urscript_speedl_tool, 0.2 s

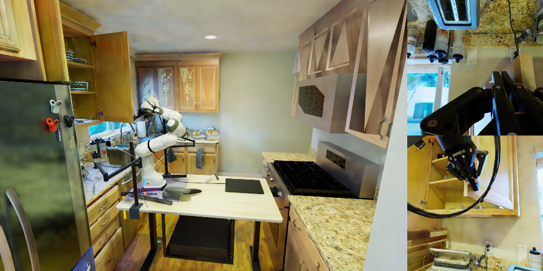R -717 247 1968, -73 66 17, -21 1 -98, 0. Camera 772, 0 20 98, 100 0 0

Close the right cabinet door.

speedl(in_tool([-0.014, 0.135, 0.018, -0.02, -0.03, 0.01]), a=5)
rq_move(254)
